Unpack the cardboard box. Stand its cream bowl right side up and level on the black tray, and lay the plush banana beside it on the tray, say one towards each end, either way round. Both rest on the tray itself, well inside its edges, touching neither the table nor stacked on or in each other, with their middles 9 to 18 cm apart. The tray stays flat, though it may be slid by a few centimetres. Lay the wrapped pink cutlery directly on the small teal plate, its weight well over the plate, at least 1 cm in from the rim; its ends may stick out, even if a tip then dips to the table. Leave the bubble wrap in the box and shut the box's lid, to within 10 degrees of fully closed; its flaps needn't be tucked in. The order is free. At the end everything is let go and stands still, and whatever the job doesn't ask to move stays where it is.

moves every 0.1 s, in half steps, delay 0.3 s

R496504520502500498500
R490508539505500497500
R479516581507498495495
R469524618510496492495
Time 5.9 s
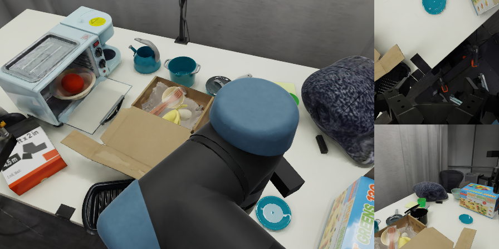C553 R514619286500600500547500412085

R460532655514496491491
R453538680517496487491
R447542697519494488490
R443544705519494486492
R440544710519494486491
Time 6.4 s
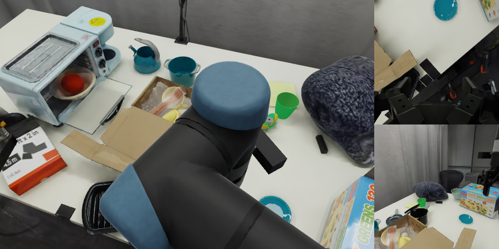C553 R512622299503600504548502412081

R440544712519494486492
R440544712519494486491
R440546712519494486491
R440546712519496486490
R442546713519496486491
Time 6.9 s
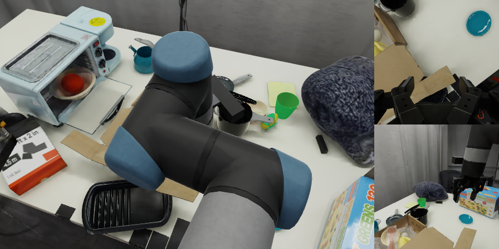C553 R504628330510598514551507414071

R442546713519496486491
R442546713519494486492
R442550713521494486490
R442552713522494484491
R449564700519494486491
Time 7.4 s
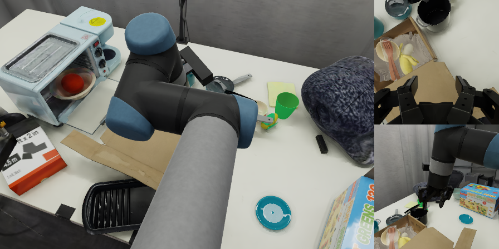C553 R496634362518595525554512416060

R453576688517496487493
R468592647512496492500
R482604609507498495500
R492596570
R499586543
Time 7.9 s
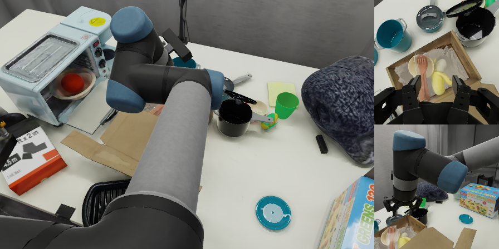C553 R489641392524591535557516420049

R499562522
R500542512
R499526506
R498516502
R498512500
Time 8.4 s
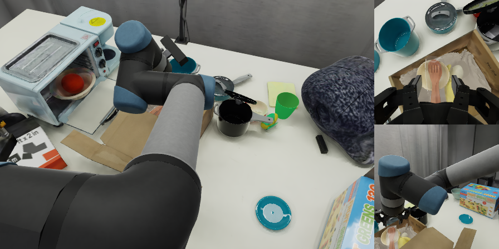C553 R487654404525589538558517420048

R498510498
R498508498
R498506498
R498504498
hold
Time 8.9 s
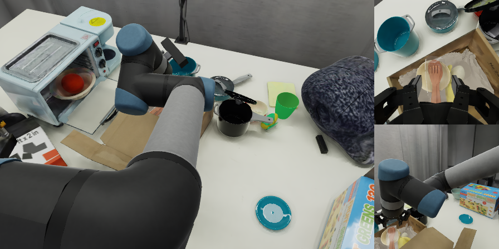C553 R488656404525589538558517420048

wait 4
R498516508
R497534516
R495552524500498500500
R494562531
R498560530
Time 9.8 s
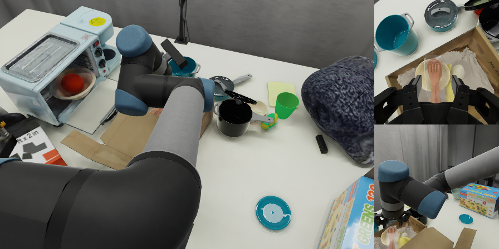C553 R487657404525590537558517420048

R500554529
R505546527
R507542524
R508532522500498498495
R510522518500498498495
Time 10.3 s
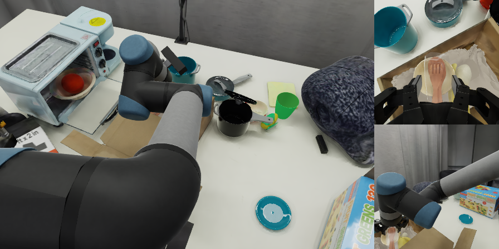C553 R487666407525590537558517421048

R513512517500498498489
R515506515500500500489
R517504516502500500492
R519504516502500500493
R516504513502500500461
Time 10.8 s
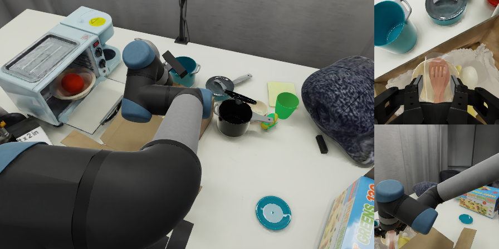C553 R487671410525590537559516421044

R512502511502500500463
R511500508500500500463
R507498507500500500464
R507496506500500500469
R504496503500500500469
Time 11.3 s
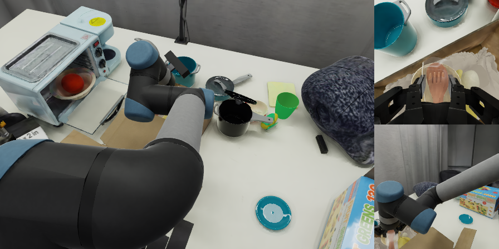C553 R489672411525590537559516421034

R502498500500500500469
hold
hold
hold
hold
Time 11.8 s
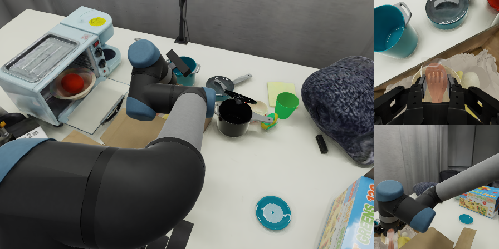C553 R490672412525590537559516421032

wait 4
R502482502
R505464505
R507432507
R508404510
R515366497
R522336484500498500490
R551360439489482502490
R581392396480468506490
R604436360472456508490
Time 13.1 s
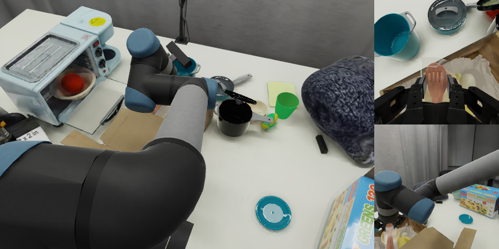C553 R491663412524590536559516421032

R622470335467448510490
R629492322465446509490
R632504315463444511490
R633510313463444511490
R633514311463444511490
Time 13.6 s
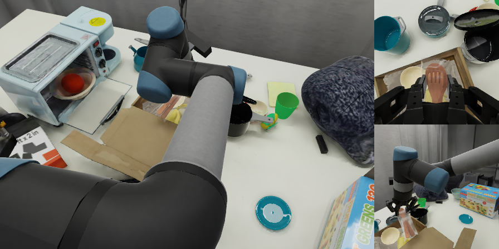C553 R502649397517594529571509430032

R633518311463444511490
R633522311463442511490
R633532313469450510490
R632540315474458507490
R631552319483472505490
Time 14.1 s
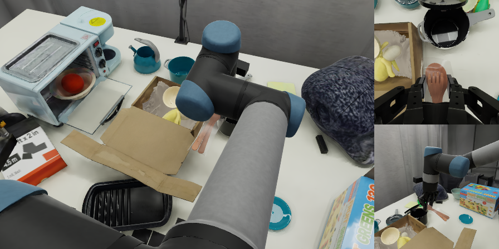C553 R523651369505599513588502453032

R629562320489484504490
R625570328494492501490
R620576335
R608570355
R594566370
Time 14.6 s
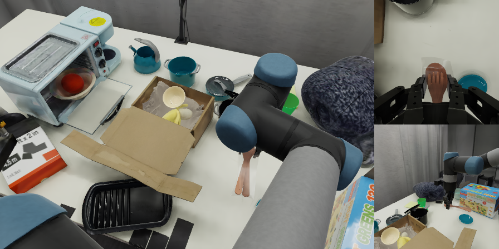C553 R542658342500600501596500471032

R574552399
R559540420
R540524447
R525514468
R516506483
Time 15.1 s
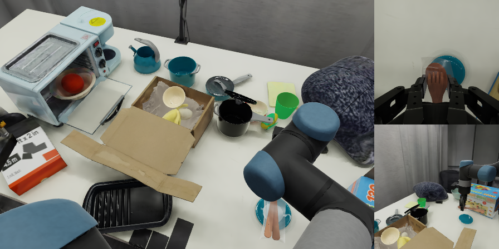C553 R558668321500600500596500472032

R510502492
R507498497
R504498499
R502498498
hold
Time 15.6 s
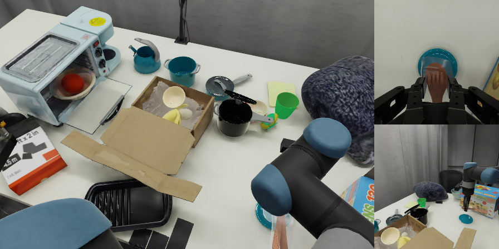C553 R561671315500600500596500472032

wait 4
R503512513
R507524524
R513546544
R516564561
R517568565
R516570562
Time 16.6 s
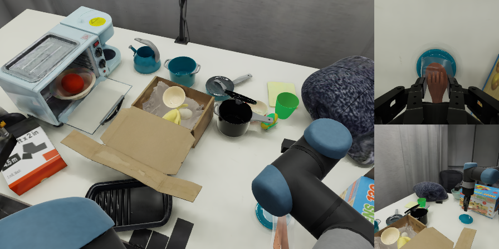C553 R562672316500600500596500472032

R512564549
R509560537
R505554524
R501550515
R500536510502498502517
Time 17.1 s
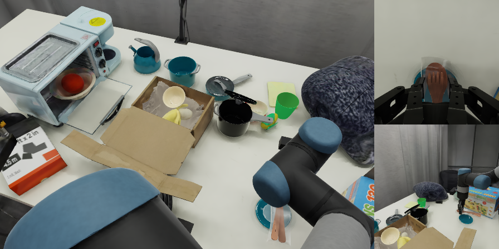C553 R564681324500600500596500472032

R499526506500498502517
R497518505500498502517
R497512504500500502517
R497508504500500502515
R497506504
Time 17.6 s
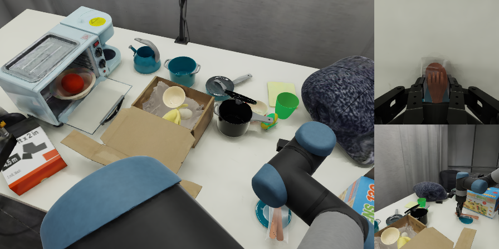C553 R565687326500600500596500472032

R498504502
hold
hold
hold
hold
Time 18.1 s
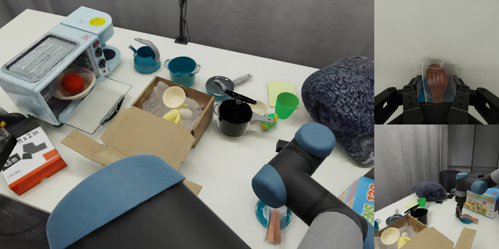C553 R565688326500600500596500472048

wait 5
R500480500
R500460500
R494416507
R489378512
R469350532
R449330551
R423334574
R405340595
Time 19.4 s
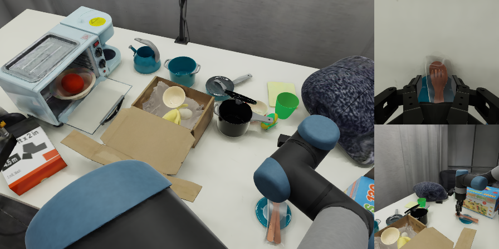C553 R564680327499600500596501472048

R385366613510496500500
R369390628520494502500
R359420640528492502492
R351442649534490503492
R346456652536488503488
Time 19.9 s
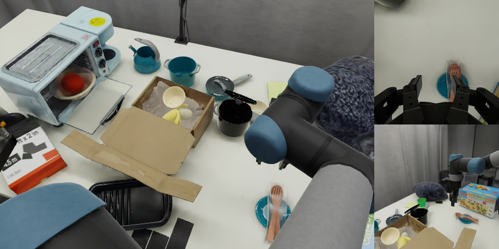C553 R553657339499600501596501473048

R343466656538488506488
R343474658538488506491
R343478658538488506493
R343482658538488506491
R343484658540488506492
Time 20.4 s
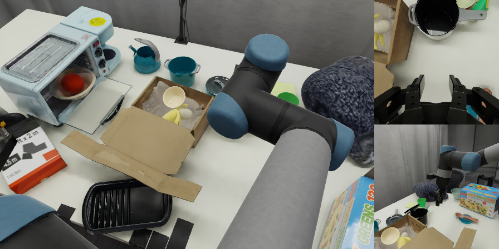C553 R531648361497598517597507478039

R352502653536488505492
R359518647532490505493
R393546621524492503500
R423570596516496503500
R451574568508498502500
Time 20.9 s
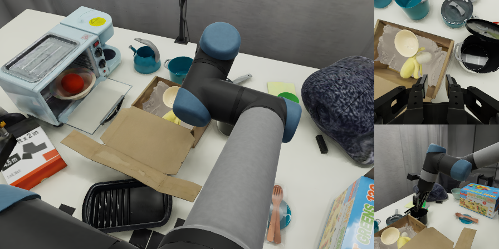C553 R508646384493593536598513486029

R472572547
R484552529
R492534517
R496520509
R499512506
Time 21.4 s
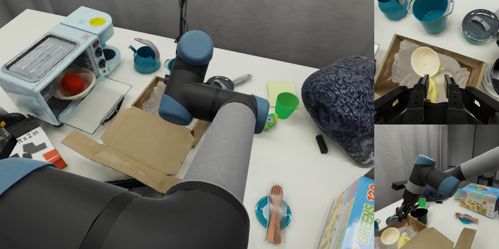C553 R497654398491590543598515490026

R500506502
hold
hold
hold
hold
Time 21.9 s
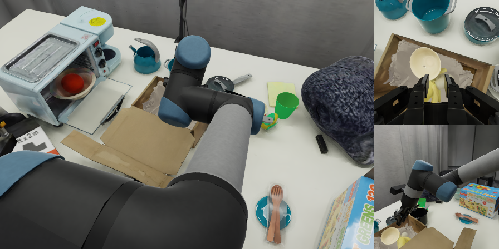C553 R496658400491590543598515490026

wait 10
R504514511
R506526522499500504500
R509542537
R511556547498500508500
R509558547499500506500
R508558542
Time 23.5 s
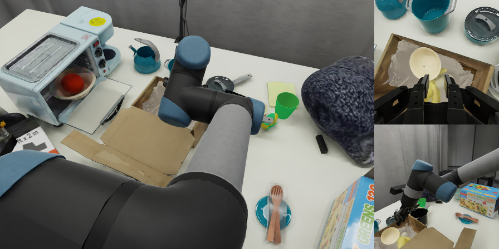C553 R496659400491590543598515490026

R503554537
R501552533
R498548528
R495546525
R494534519500500502474
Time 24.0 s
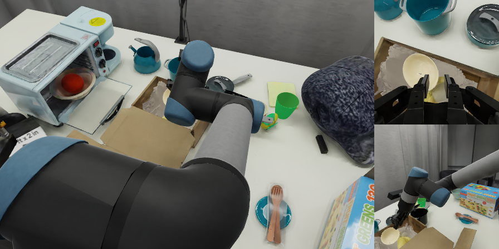C553 R497666406488590542598518490026

R495524513500500502474
R496516509500500502474
R496510507
R497508505500500500485
R497506505500500500495
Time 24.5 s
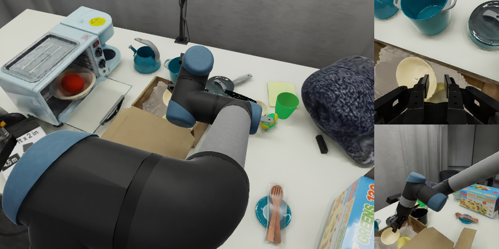C553 R497671409488590542598518490020

R497504504500500500494
R498502502500500500494
hold
hold
hold
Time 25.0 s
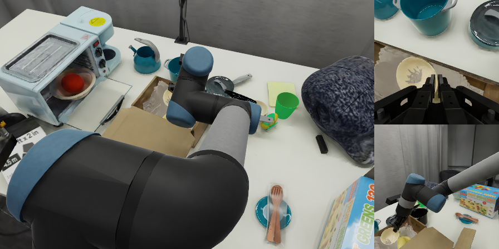C553 R497673410488590542598518490006

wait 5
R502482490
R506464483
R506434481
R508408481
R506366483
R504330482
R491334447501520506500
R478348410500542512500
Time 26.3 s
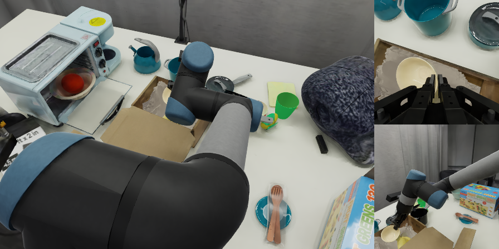C553 R497667408487590542598518490004

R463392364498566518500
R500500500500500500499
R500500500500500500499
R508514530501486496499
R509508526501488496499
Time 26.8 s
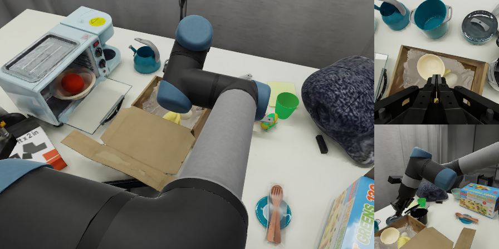C553 R495646399490590543595522477001

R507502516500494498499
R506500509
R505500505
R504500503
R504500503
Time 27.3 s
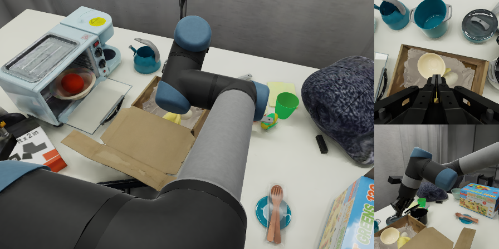C553 R494647400489590542596521479001

hold
hold
hold
hold
hold
R505516505504496503514
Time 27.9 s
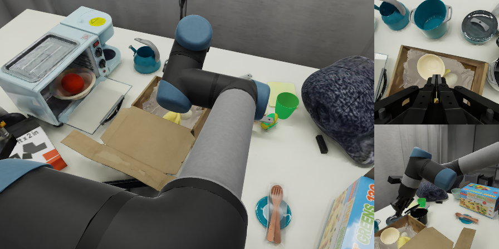C553 R495647400489590542596521480001

R512532509505490505507
R523566519510482510523
R531594527514474513523
R525608536512476513515
R516614540510480510515
R504600538507488507506
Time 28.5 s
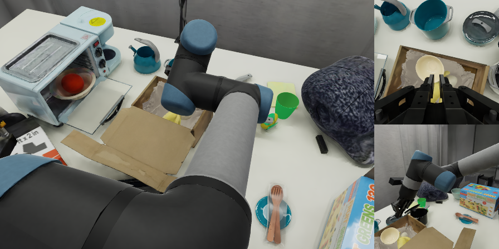C553 R496650402486589544596523483010

R497586536504492503500
R492570531
R490558529
R487550526
R485544525
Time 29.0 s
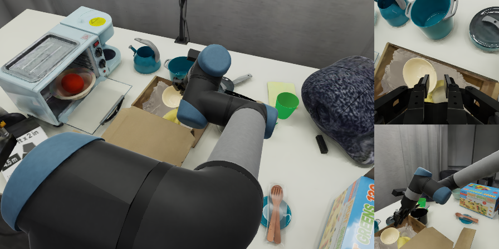C553 R499665407478586546596529493025

R486532518500500500476
R489522512500500500476
R493512507500500500476
R493506505
R495502503500500500487
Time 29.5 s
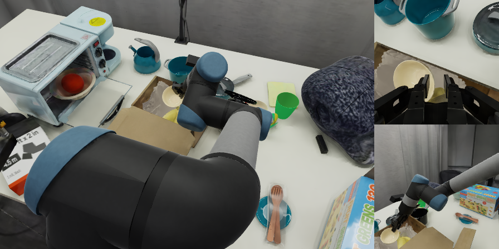C553 R498673411477586546596529494024

R493502503500500500494
R496500501500500500494
R496500501500500500494
hold
hold
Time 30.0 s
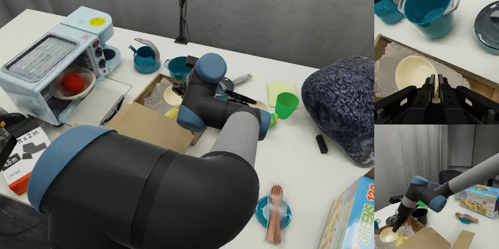C553 R497674412477586546596529494006

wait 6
R506484491
R510468484
R510440480
R511416478
R508374481
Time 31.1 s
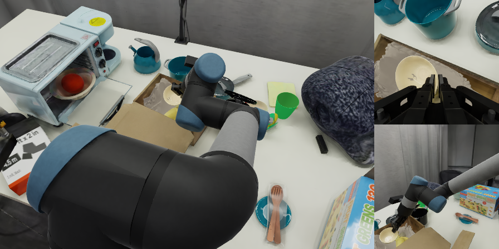C553 R497674412477586546596529494006

R506342483
R492338449499518504494
R481344416496534509494
R464386370493556515494
R451424333490572518494
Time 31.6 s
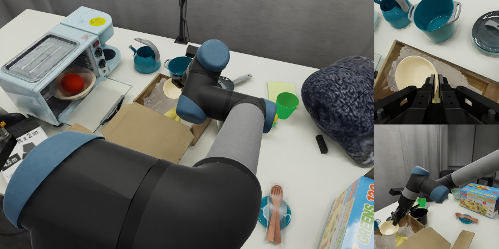C553 R498660409477586546596529494006

R442458308487582522494
R437478293487588522494
R434490286487590524494
R433496282487592524494
R431498280487592524494
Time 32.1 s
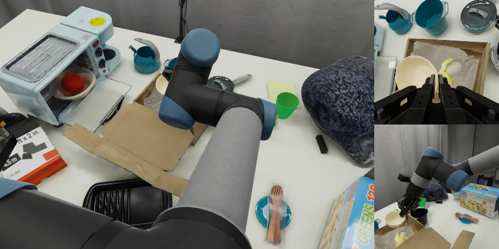C553 R493644390484586548587535466006

R431500280487592524494
R431500280487592524494
R433500280487592524494
R433502280487592524494
R433502280487594524494
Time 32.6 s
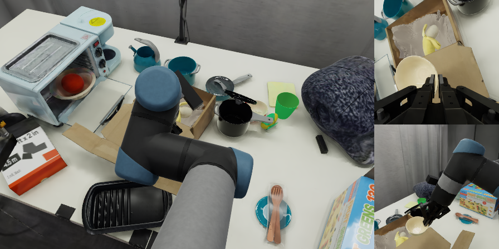C553 R483643358496589546557540428006

R434516284485596523494
R437528291485598525494
R447574324488578520494
R457616354491558514494
R472648400494536509494
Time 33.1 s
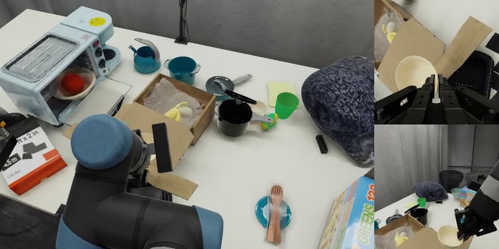C553 R473643326506592539511538408006

R482666437497520505494
R494652472500510502494
R500636498
R507600516
R512572529
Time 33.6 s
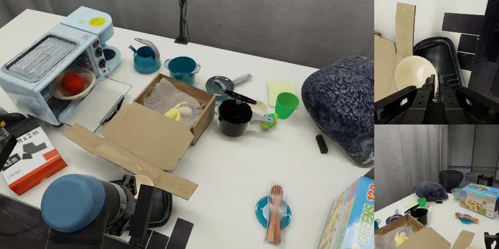C553 R467660307509594533481534408006

R511544525
R509526518
R506514509
R503506505
R502502502
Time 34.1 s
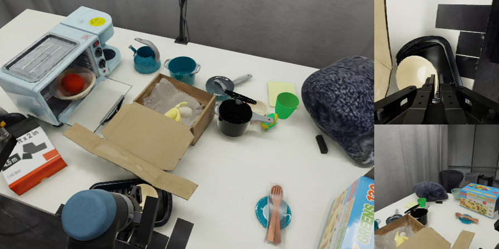C553 R468674309509594533480534408006

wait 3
R505512507
R509526516498502500494
R512538521498504498494
R514546523
R510546520
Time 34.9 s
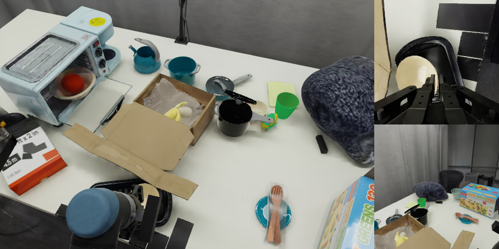C553 R468676310509594533479534408006

R509544516
R506542509
R503540505
R502530500498502500514
R500522498498500500512
